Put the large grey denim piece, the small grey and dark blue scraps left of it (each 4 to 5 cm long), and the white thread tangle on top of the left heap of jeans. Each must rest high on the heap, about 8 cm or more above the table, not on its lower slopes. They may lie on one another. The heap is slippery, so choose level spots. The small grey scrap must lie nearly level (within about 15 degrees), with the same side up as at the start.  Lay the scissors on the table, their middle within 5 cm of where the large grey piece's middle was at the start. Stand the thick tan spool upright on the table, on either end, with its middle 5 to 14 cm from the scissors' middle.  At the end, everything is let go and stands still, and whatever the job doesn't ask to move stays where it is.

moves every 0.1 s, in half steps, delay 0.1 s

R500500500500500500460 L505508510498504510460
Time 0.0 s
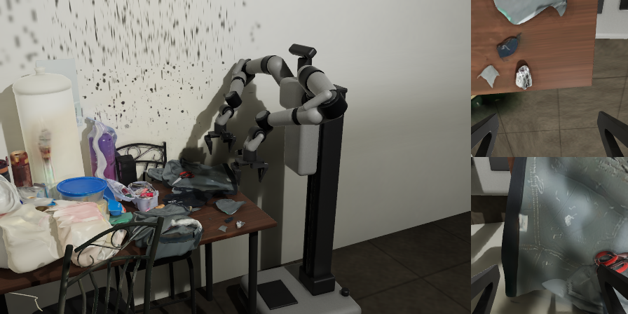C520 R487675739499600498406498465089e519588810 L518676654499600498593501536089e588588621

R497500501500500500460 L510518520499510521460
R498498499500500500460 L521532537500514530472
R497500501500500500460 L527540542499516533493e528498506
R499500502499500502461e499478491 L530542547500518536500e521498507
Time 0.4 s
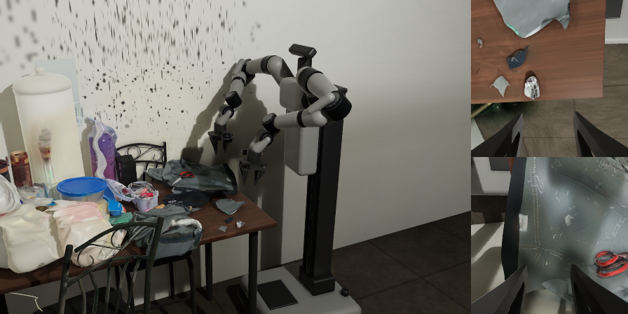C520 R487675739498600498406498465032e519588810 L520680659482598498594517529046e591590621

R499500502499500502477e500474489 L519532543498518540500
R496504469 L509528535495518543500
R500518436 L526540546499518538500
R518544404501500496500 L531544549502518535500
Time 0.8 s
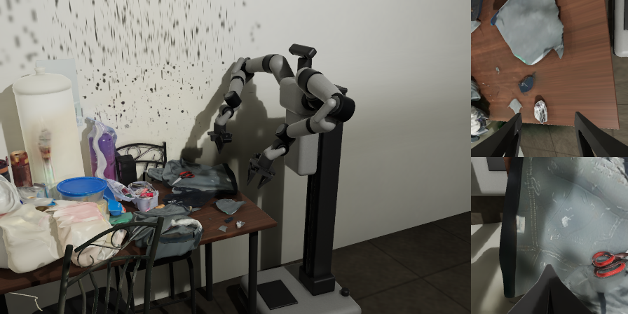C520 R487675736498600498406497465000e517588806 L523686668455589500588544516048e594593622

R520552386 L525538547499518538500e482546502
R522552370 L526538552499518538500e478558503
R523552370 L521536554501520539500
R522554374501496498500e461560373 L514538550500520540500
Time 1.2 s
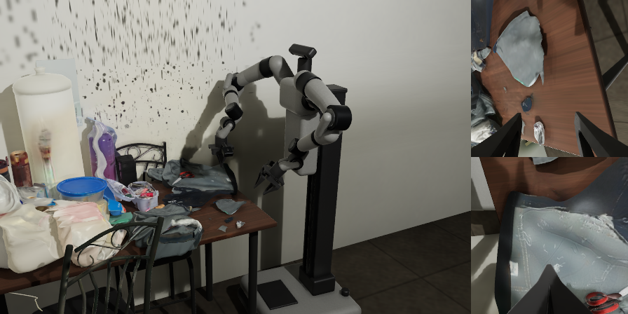C520 R489684714499600499406499467000e504604789 L528694676434575505575566505048e593603623

R520552373e473550369 L523548553502520537500
R521552376503494499500 L521556554502518537500
R525556379504494499500 L525564549502518535500
R521574408504496499500 L539576544501516526500
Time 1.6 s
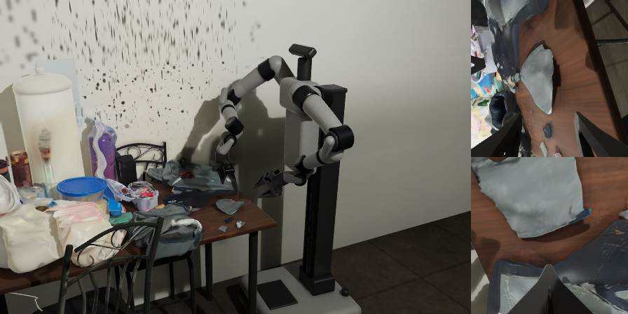C520 R491694689500600498406499467000e500616765 L526701685415551515551586496048e599622626

R520588433504494501500 L538574543501516526500e620602569
R514576467504494501500 L534556540504512518500e603578567
R507554486504496501500 L533542538505510510500e586556563
R504526495503496503500 L524520532506506502500
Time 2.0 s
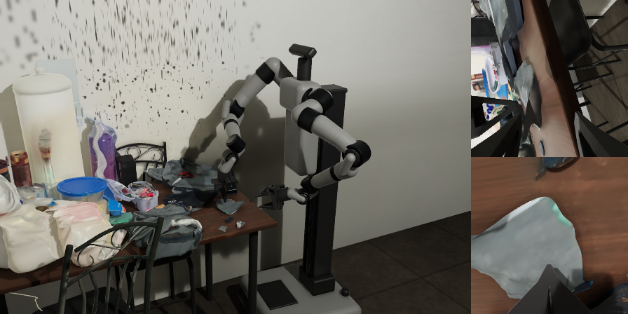C520 R494708677503600499405502467000e503625751 L529712688409536522535593489048e617638635

R498510499502496505500 L513504522
R499502504502494505500 L500496506
R495504507502496505500 L501498504
R497504508502496505500
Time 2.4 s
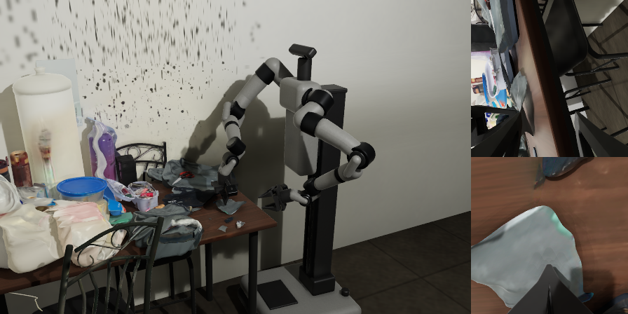C520 R494710676502600499406502467000e504626749 L532714691410536524534593491048e622641639

R498504506502496505500
R500504506
R497500503
hold
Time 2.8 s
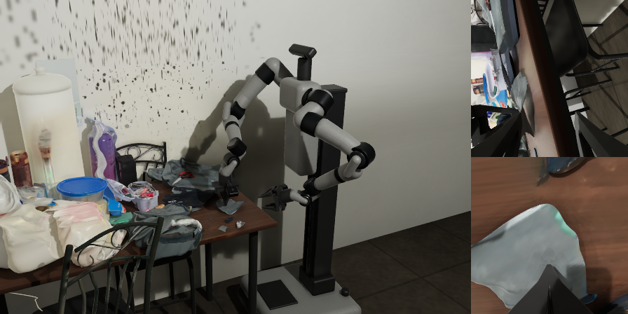C520 R494711677501600500406501466000e504626749 L532714691410535524534593491048e622641639

hold
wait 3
R502504501
R504508501
R506512502
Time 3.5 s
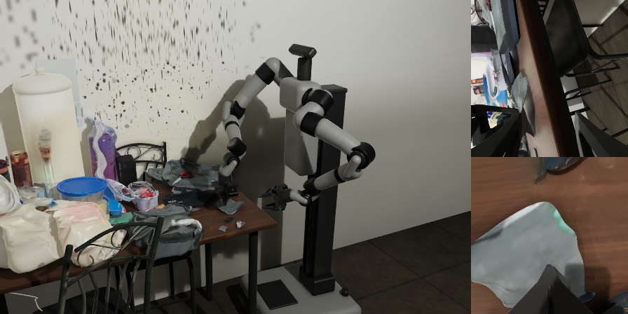C520 R494711677500600500406500466000e504626749 L532714692410535524534594491048e622641639

R504508501
R506510502
R506510502
R508512503
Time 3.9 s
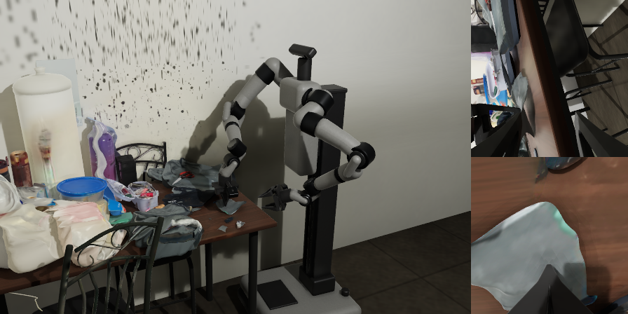C520 R494712678500600500406500466000e504626749 L532714692410535524534594491048e622641639

R506510502
R503510503
R505514504
R500500500
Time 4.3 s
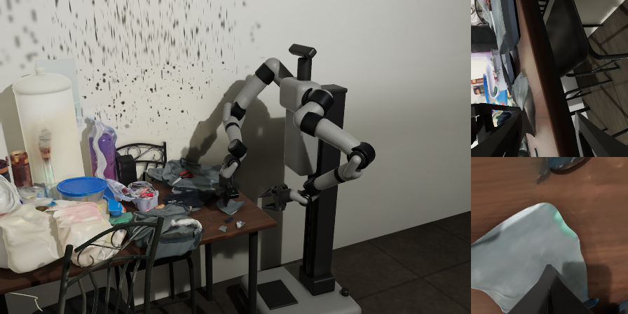C520 R494713678499600500406499466000e504627750 L532714692410535524534594491048e622641639

R500500500
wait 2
R500504500 L494504500
R502508501 L489506500500498500500
R518508509 L487508500
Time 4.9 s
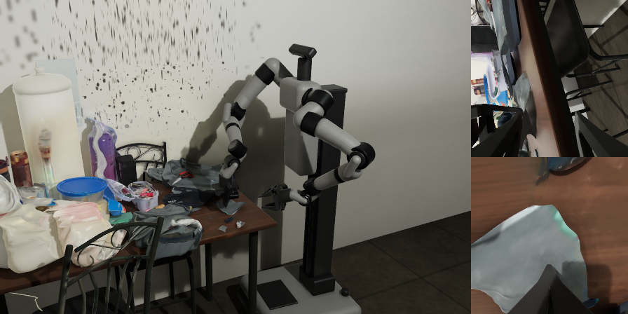C520 R494713677499600500406499466000e505628750 L531714692410535525534594491048e622642640

R536506519 L492510499
R568506531 L496508499e515510516
R581506542 L497504497e518508515
R581506542 L506504502
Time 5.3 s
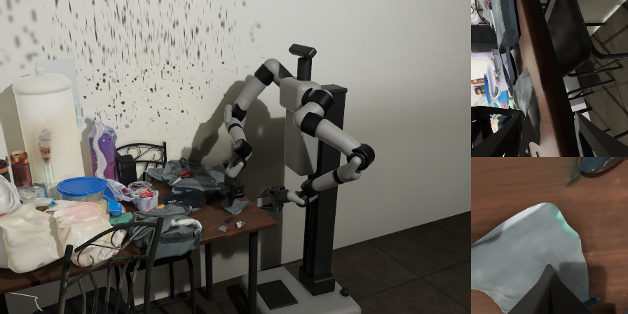C520 R502713680498600499406498465000e505630752 L528714691409534524533594490048e622643641

R575506540 L509506510
R555506530 L504504501
R541506523 L502504501
R518506515
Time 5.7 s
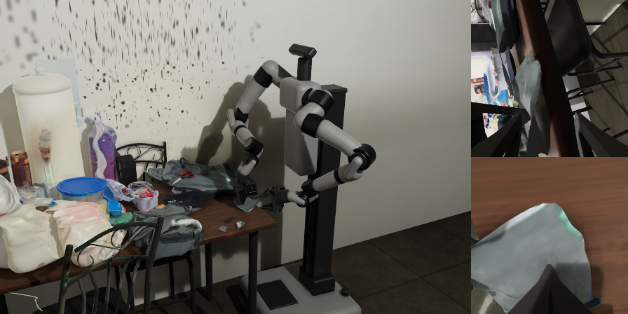C520 R513713685499600499406498465000e508635757 L529715691409535524533594490048e623644642

R512506513
R507506509
R507504509
R507504509
R507504509
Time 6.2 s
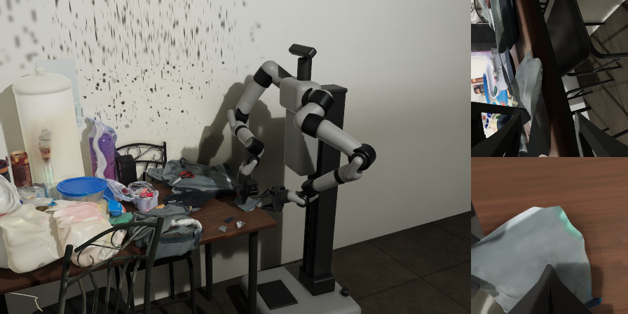C520 R514713686499600499406498465000e508636758 L529715691409535524533594490048e624644642

R506504506
R504504506
R502504505
R503502503
R503502503 L494500500
R503502503 L487500502501500503500
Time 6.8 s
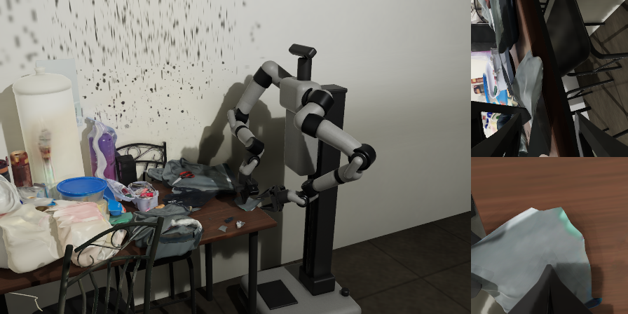C520 R514713686499600499406498465000e508636758 L529715692409535524534594491048e624644642

R503480503 L485498501
R503458503 L490498498
R497424503 L491496495
R483398500 L495498496
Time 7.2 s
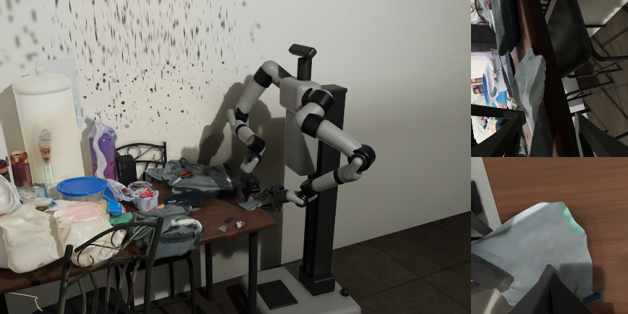C520 R517710689501600501406502465000e507634760 L528715693409534524533594492048e624645643

R453404536496506505500 L495490496
R422420570495512507500 L495482496e506492494
R413440600501514504500 L494468494e505484487
R418444604499514502500 L496464492
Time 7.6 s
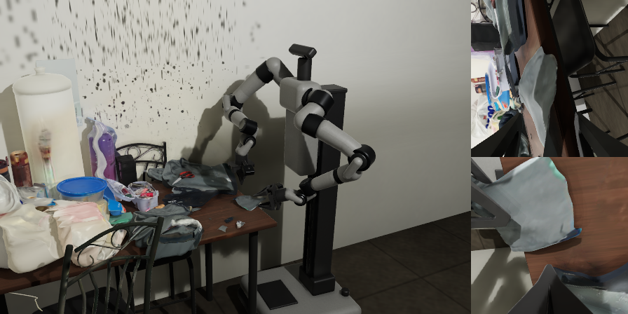C520 R510694699501600501405501469000e502620770 L526712692409533524532594492048e624644643

R415440601499514504500 L499468496
R414440603499514504500e522368591 L498470493
R420444597499512504500e534372576 L501480496
R419446590500512506500 L503488497
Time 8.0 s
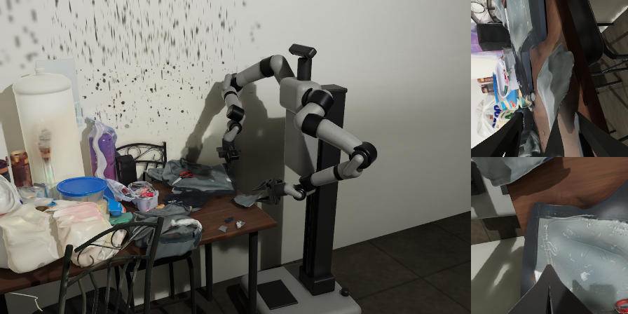C520 R496685720503600500403503477000e504600789 L525705692409533524531595491048e624641640

R436460564500510506500 L503496497
R462474541499506504500 L501498496e489492490
R482484515 Le490494492
R489490500 L496498492
